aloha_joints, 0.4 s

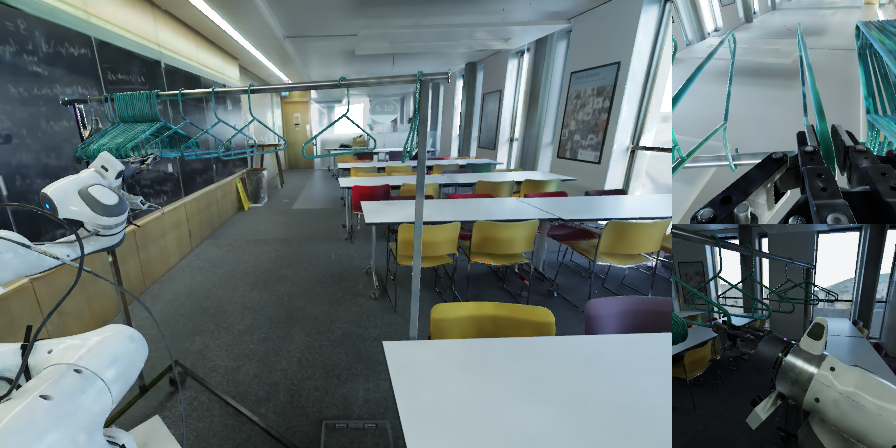R joints -48 -80 75 -112 24 188 55, 381 637 650, 89 39 24, -41 91 4, 17. Camera -21 -535 731, 70 65 -29, 67 -74 -3
[-0.838, -1.398, 1.308, -1.951, 0.418, 3.279, 0.962, 0.19]

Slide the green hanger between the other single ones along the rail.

[-0.768, -1.425, 1.297, -2.023, 0.423, 3.279, 0.956, 0.34]
